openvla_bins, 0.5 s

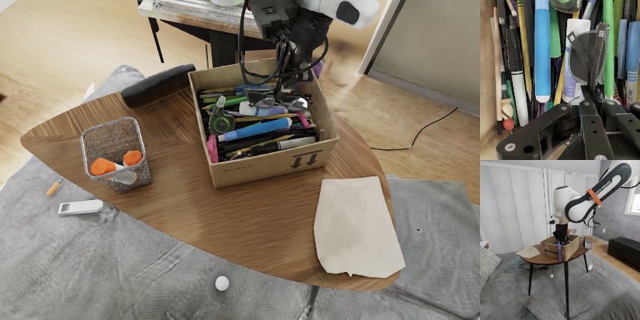R 77 -128 583, -20 64 75, -19 -77 61, 6. Camera 552, 0 -44 -90

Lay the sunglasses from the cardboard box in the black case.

90 99 84 132 130 115 1
